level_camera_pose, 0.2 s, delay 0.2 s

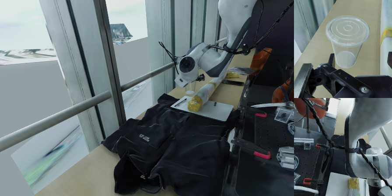R 273 318 899, 33 50 80, 93 -5 -36, 88. Camera 443, -3 42 90, 100 8 0
R568580475533550580593495464088

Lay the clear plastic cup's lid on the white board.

R568580480531544584595493469088
